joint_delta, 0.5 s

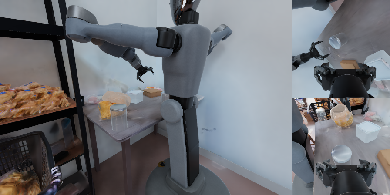R joints -39 -21 -34 121 53 14 -39, 246 -252 131, 17 71 -68, 96 -29 -6, 102. L joints 135 35 -98 -126 41 -30 14, 331 -48 231, 6 -74 -67, 57 58 -58, 103. Camera -383 712 397, 67 -68 -30, -72 -70 0

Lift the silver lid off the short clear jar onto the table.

R500479483528454519540501 L497489514504537485443500
